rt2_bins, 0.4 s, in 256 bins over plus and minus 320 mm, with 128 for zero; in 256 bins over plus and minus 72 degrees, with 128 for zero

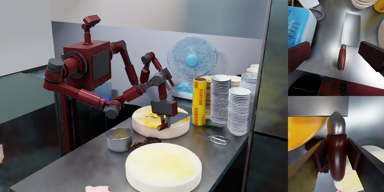R 609 -210 114, 14 -6 -99, 91 -38 15, 33. L 471 414 141, 57 -2 -82, -4 -100 0, 92. Camera 1026 -1741 874, -32 88 -34, 94 34 0

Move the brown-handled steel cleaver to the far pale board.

0 134 46 129 128 128 70 255 128 128 128 128 128 128 2
